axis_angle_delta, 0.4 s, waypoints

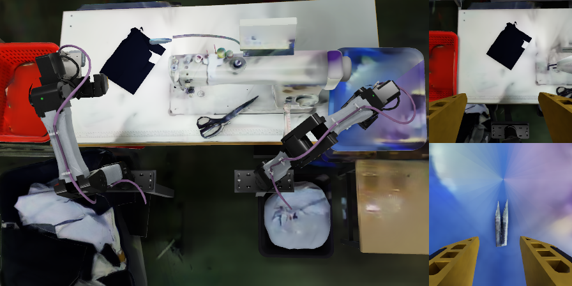R 223 -568 388, 14 -13 -98, -71 -70 -1, 52. L 274 294 625, 48 1 -88, 2 -100 -1, 93. Camera -122 -200 1679, 19 9 -98, 1 -100 -9

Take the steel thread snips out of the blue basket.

right position: -0.6 0.2 -5.1; rotation: 0.02 0.74 0.67 0.3; gripper: 5.1
left position: 0.0 0.0 0.0
